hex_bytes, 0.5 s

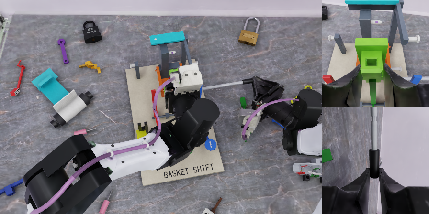R 263 804 451, -64 25 72, -5 -96 28, 14. L 33 722 407, -17 14 97, 98 0 18, 28. Camera 868, -1 91 42, 100 1 0

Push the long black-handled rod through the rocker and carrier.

8057FD8008077F9803FFF8107FC7FC800800800FFF
